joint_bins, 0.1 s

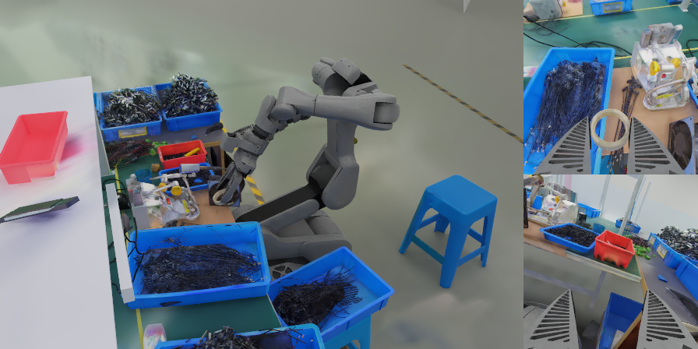R joints -156 6 5 -166 -21 -23 16, 357 -266 33, 92 -2 -38, 11 -94 32, 119. L joints -63 63 137 -109 -148 48 47, 585 275 190, 54 -2 -84, -12 -99 -6, 67. Camera 886 1480 1111, -28 -77 -56, -94 34 0

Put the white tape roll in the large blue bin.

128 128 128 128 128 128 128 252 125 128 135 128 130 125 126 131
